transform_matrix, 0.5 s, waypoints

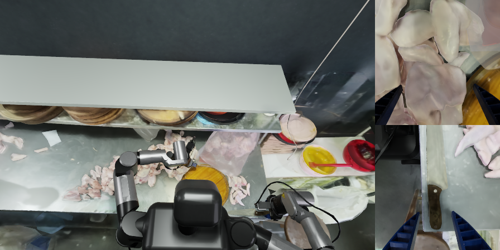R 137 -438 76, 1 18 -98, 100 1 1, 45. L 421 15 46, 24 -10 -96, -40 -92 0, 102. Camera -97 18 1280, 55 -1 -84, 2 -100 2
right matrix: -0.009 1.000 0.006 0.137 0.984 0.008 0.179 -0.438 0.179 0.007 -0.984 0.076; gripper: 0.045
left matrix: 0.885 -0.396 0.244 0.421 -0.383 -0.918 -0.102 0.015 0.264 -0.003 -0.964 0.046; gripper: 0.102

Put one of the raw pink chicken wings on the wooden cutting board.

right matrix: -0.009 1.000 0.005 0.137 0.984 0.008 0.179 -0.438 0.179 0.007 -0.984 0.076; gripper: 0.046
left matrix: 0.886 -0.398 0.240 0.420 -0.384 -0.918 -0.104 0.014 0.262 0.000 -0.965 0.044; gripper: 0.098
